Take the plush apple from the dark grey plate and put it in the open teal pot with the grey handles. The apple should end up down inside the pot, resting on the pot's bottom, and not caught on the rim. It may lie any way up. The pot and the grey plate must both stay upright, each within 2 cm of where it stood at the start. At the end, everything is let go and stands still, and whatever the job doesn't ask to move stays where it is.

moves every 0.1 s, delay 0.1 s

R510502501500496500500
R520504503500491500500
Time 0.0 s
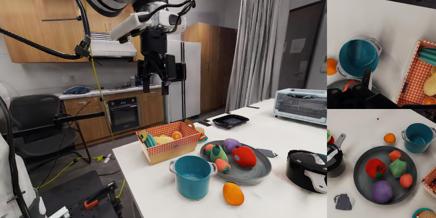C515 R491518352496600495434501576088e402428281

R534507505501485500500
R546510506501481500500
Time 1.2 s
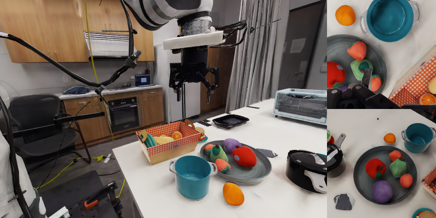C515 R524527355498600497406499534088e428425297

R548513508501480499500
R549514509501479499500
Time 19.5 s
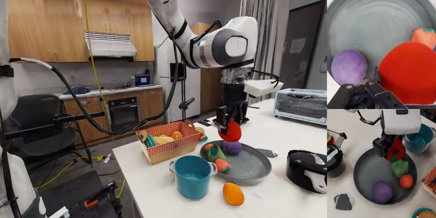C515 R553555360500600501414501450067e457435315

R463492477
R464495477
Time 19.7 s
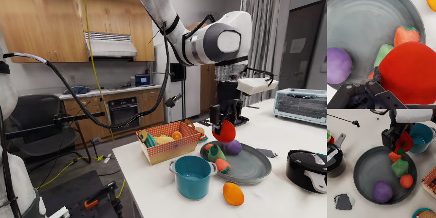C515 R547554357499600501414499449067e452432312

R460496475
R470496481500502497490
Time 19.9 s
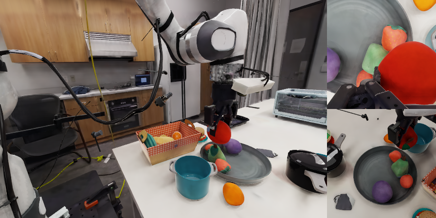C515 R541554354498600500414498449067e448430310

R469497481500502497490
R468499480500502497490
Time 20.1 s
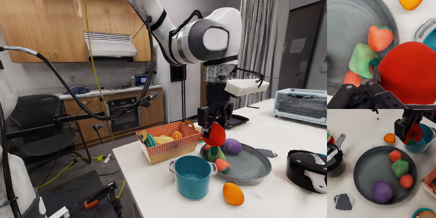C515 R536554351497600500414498449067e444429307

R466501478500502497490
R473500482500502496490
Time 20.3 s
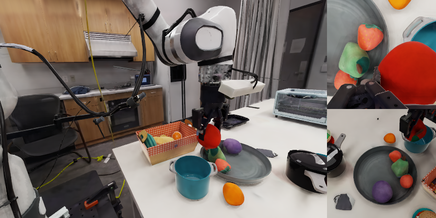C515 R531554348497600500414497449067e440427305

R476501484500502496490
R481502487500502496490
